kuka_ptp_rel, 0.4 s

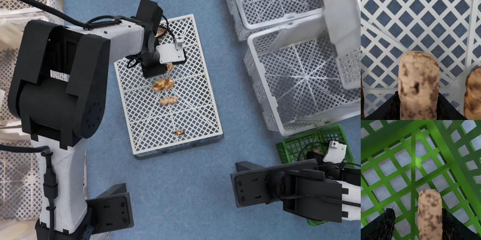R joints -105 164 51 30 -24 -79, -2 -501 25, 36 -21 -91, -42 -91 4, 44. L joints -27 145 89 -29 9 59, 382 6 165, -1 -19 -98, -100 -5 2, 31. Camera 143 -17 862, 9 -2 -100, -17 -98 1

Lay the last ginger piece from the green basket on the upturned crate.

R: PTP_REL {A1 0.03, A2 -0.09, A3 0.11, A4 -0.67, A5 0.07, A6 -0.08}
R: GRIP(0.0)
L: PTP_REL {A1 0.01, A2 0.20, A3 0.07, A4 -0.06, A5 -0.01, A6 0.06}
L: GRIP(44.8)
